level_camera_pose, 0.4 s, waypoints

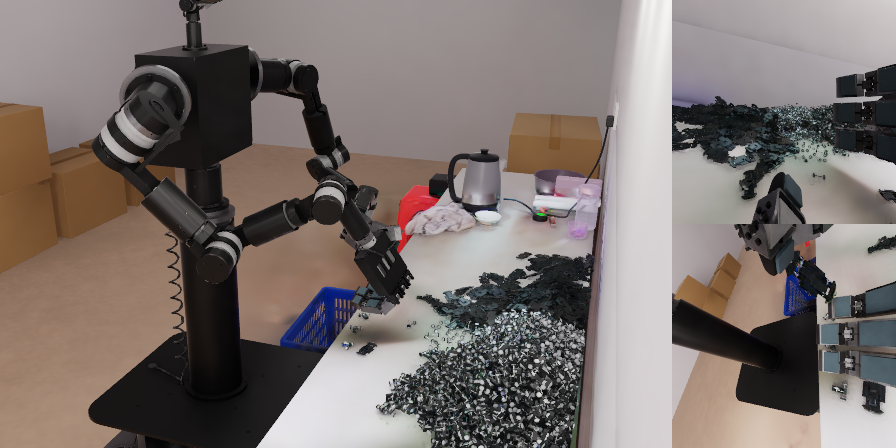R 68 727 1665, -65 33 68, -9 -93 36, 54, tips -109 -57 136, -125 -132 133, -91 -140 136, -68 -159 128. L 143 752 1840, 88 44 -18, 11 -56 -82, 70, tips -110 57 137, -127 136 136, -102 155 136, -78 175 128. Camera 907, 0 34 94, 100 0 0
R517682666435533568491407536054t500500500i500500500m500500500r500500500 L536688710588544482511444418070t500500500i500500500m500500500r500500500

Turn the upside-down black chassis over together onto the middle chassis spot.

R520693665455578544469440574053t500501500m499499500 L551694709567574498558445440085t500497502i490512499m490513499r490513499
